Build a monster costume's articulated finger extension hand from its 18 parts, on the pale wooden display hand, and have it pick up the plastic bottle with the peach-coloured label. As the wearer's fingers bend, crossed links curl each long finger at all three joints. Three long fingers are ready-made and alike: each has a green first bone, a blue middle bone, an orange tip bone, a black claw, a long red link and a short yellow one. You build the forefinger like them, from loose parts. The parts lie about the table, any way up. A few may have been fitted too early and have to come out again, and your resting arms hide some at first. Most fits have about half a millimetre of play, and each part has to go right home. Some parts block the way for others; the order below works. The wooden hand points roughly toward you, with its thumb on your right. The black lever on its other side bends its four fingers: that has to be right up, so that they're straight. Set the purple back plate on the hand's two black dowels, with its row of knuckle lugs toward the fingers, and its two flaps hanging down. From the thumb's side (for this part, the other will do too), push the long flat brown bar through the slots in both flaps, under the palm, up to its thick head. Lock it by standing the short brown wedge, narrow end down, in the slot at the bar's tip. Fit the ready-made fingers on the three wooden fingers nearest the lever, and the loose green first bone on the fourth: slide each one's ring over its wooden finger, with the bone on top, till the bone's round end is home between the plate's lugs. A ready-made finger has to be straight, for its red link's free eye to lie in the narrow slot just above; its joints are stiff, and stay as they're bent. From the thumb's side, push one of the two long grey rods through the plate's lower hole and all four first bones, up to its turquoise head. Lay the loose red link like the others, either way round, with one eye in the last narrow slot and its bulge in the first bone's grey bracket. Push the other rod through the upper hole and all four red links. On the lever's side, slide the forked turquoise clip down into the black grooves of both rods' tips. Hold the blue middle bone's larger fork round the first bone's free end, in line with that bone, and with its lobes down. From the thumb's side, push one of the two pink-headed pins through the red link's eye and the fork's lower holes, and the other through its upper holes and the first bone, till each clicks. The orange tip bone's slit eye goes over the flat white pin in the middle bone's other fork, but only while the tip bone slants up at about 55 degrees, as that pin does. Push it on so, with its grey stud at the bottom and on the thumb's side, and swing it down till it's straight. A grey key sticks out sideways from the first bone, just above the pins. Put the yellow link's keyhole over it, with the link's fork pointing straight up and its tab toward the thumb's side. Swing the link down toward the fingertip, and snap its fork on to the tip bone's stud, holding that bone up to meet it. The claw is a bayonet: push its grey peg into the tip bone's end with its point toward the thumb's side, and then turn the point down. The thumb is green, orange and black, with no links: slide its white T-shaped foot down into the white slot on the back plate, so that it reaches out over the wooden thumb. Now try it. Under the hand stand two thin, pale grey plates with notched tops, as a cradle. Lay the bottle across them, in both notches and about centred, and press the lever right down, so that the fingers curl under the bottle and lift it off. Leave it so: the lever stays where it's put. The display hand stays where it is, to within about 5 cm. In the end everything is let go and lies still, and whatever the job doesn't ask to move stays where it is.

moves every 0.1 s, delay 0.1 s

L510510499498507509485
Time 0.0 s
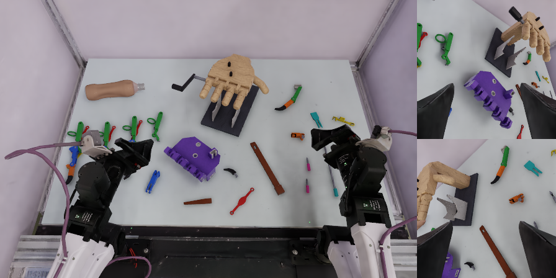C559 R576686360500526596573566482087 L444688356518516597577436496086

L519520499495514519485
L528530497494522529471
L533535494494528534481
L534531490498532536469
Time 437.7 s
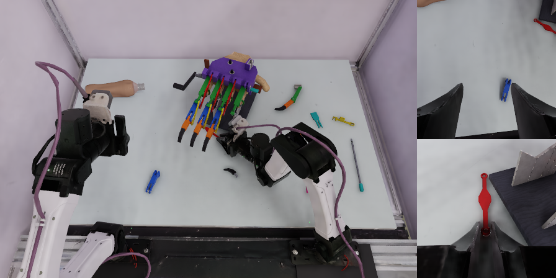C559 R501735390427516567568502573013 L432674355508555583600499491062

R520491482499499498490
R525490480
R530488479498499497490
R531485479498499496490
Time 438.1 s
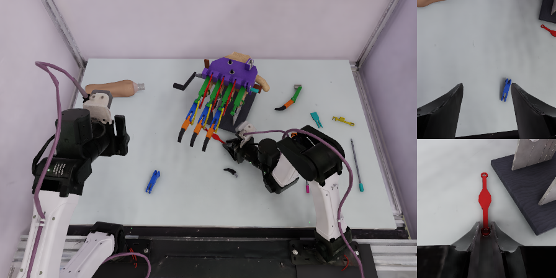C559 R507735384428520566568504573013 L432674355508555583600499491062

R532483478498499494490
R533482477498499493490
R525482483500498495490
R524479485501498495490
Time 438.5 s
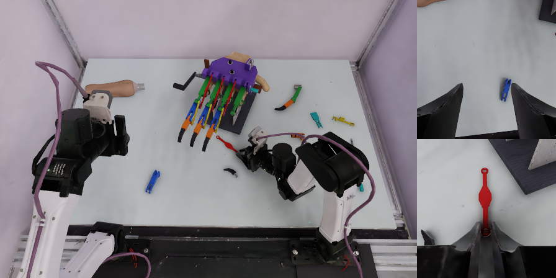C559 R519735374430530565569507572013 L432674355508555583600499491062

R525476485502497494490
R523475487503497495490
R527474489503498495490
R529474493504499495490
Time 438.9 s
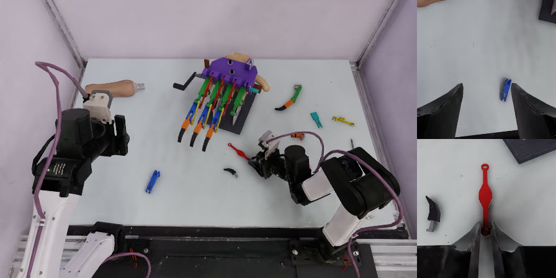C559 R528734367433540562570508571012 L432674355508555583600499491062

R525474496505499495490
R530476501506501496490
R531478506507502497490
R529479510508502498490
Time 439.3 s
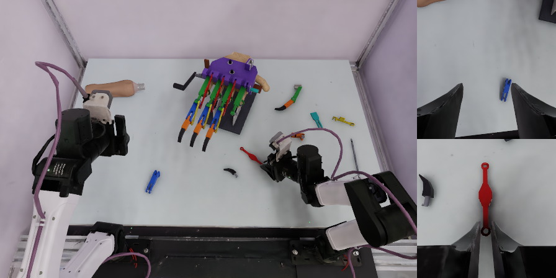C559 R538733363438548562573509567012 L432674355508555583600499491062

R527481512509503498490
R521481513510501498490
R520482514510501498490
R516481514511501498490
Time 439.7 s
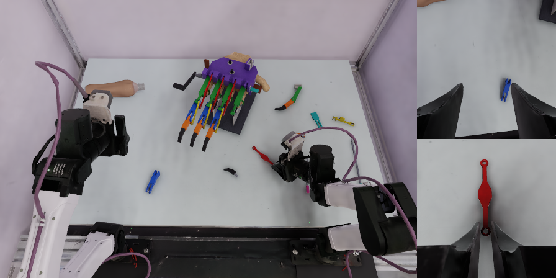C559 R548734363442551564578510562013 L432674355508555583600499491062

R509484514512499498490
R504486514513498498490
R502488514512498498490
R502487515512499498490
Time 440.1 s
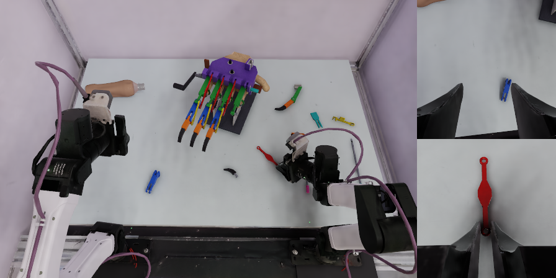C559 R550735363443551564578510562013 L432674355508555583600499491062

R502489514511499498490
R502492513510500498490
R502495512510500498490
R503498510508500498490
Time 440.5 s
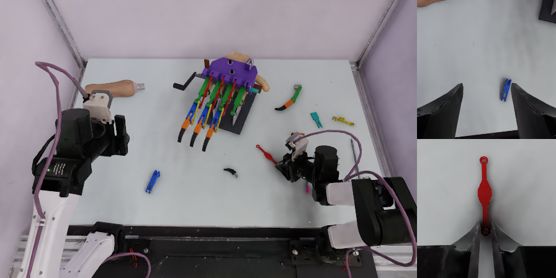C559 R550735364442549565577508563013 L432674355508555583600499491062

R503497508507500498490
R504497506505500497490
R504497504504501497490
R504497504503501497490
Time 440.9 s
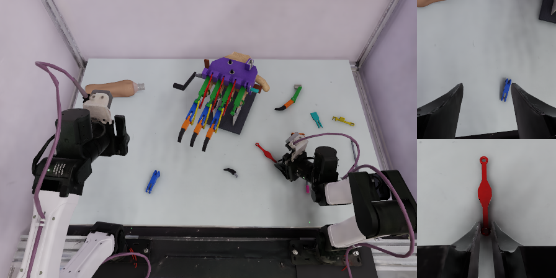C559 R550735365441546567577506564013 L432674355508555583600499491062

R504498504503501497490
R504498504503501497490
R504498504503501497490
R504498504503501497490
R502498502502500499514
R500498500500499500514
R500498500500499500513
R501498501
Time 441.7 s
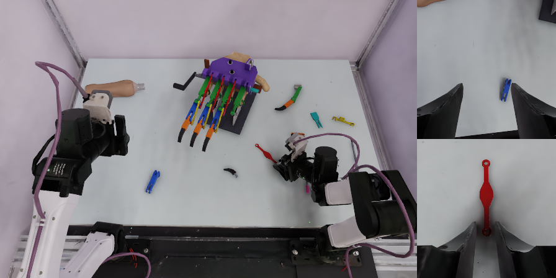C559 R549735365440545566576506565024 L432674355508555583600499491062

R502498502
R502497503
R502497503
R502498503
R502497503
R502497503
R502486504500501498500
R502474504499501498500
R500476512490502494500
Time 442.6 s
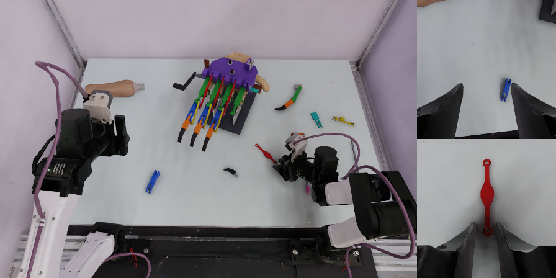C559 R549735364440547565576508564025 L432674355508555583600499491062

R497479524485503490500
R494482535481502485500
R492488532478501482500
R494492521475500478500
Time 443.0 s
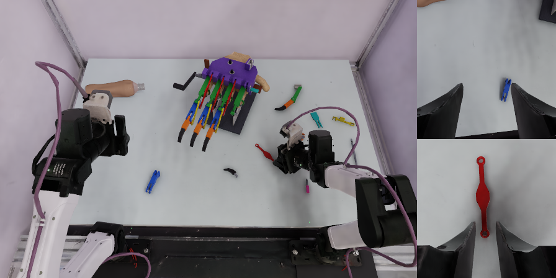C559 R549734368447566554579515560025 L432674355508555583600499491062

R496491513474499475500
R498484505476497472500
R500478501477495471500
R503473495479493471500
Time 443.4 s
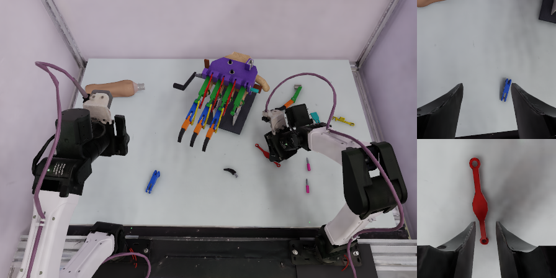C559 R547736371466590527582515556025 L432674355508555583600499491062

R505469492480492471500
R506467491484492474500
R506466492487491478500
R505472496494493486500
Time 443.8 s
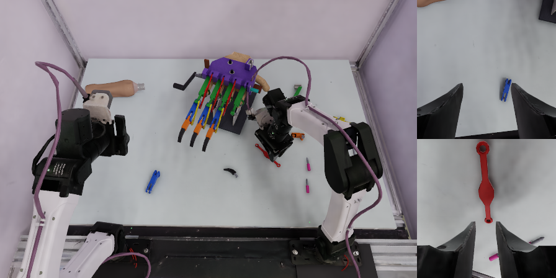C559 R547732368491600500581507559025 L432674355508555583600499491062

R503477502500495492500
R500482507504497498500
R496484513507497501500
R492485518509497502500
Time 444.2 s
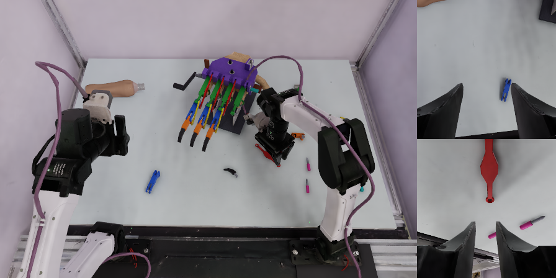C559 R550729363502599489580505560025 L432674355508555583600499491062

R491486520510497503500
R491487519510497503500
R493490514508498503500
R495493509506499502500
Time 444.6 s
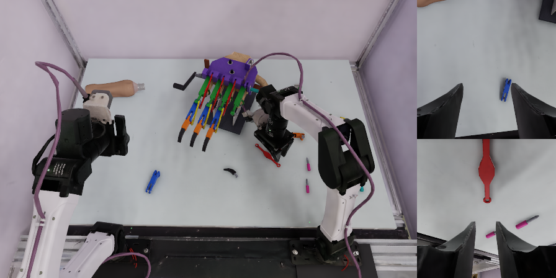C559 R549728365502600492579503562025 L432674355508555583600499491062

R496494507505499502500
R497494506504500502500
R498494504503500502500
R499496502
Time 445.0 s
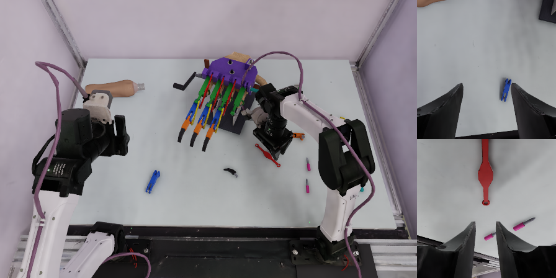C559 R548727367501600496578502563025 L432674355508555583600499491062

hold
hold
R500502499
R500502499
R500502499
R500502499
R501502499
R501502499
hold
R501502499
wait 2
R500512500
R499521500
